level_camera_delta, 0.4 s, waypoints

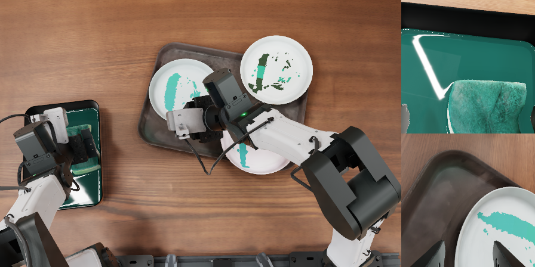R -52 850 312, -67 71 21, -15 -41 90, 40. L -335 869 273, -15 77 62, 97 0 23, 95. Camera 915, -2 95 31, 100 2 0

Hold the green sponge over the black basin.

R509537504495505498498 L506518490495501498499
